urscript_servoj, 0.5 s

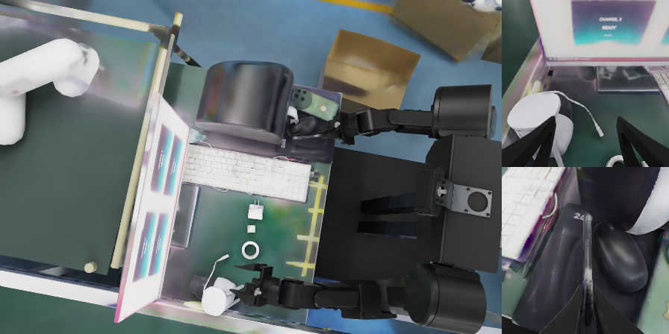R joints 34 13 -2 -124 -12 10 44, 235 -206 50, 69 20 -70, 28 -96 0, 11. L joints 0 -9 10 118 13 -4 -55, 429 280 191, 91 1 -42, 1 -100 0, 62. Camera 424 126 1260, 2 -15 -99, -98 -19 1
servoj([0.5863, 0.2331, -0.0268, -2.1608, -0.2081, 0.1760, 0.7731]) # right
rq_move(228) # right
servoj([-0.0012, -0.1606, 0.1693, 2.0650, 0.2226, -0.0644, -0.9529]) # left
rq_move(98) # left

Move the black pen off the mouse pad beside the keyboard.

servoj([0.5161, 0.1293, 0.1613, -2.1984, -0.0479, 0.1942, 0.8617]) # right
rq_move(255) # right
rq_move(97) # left
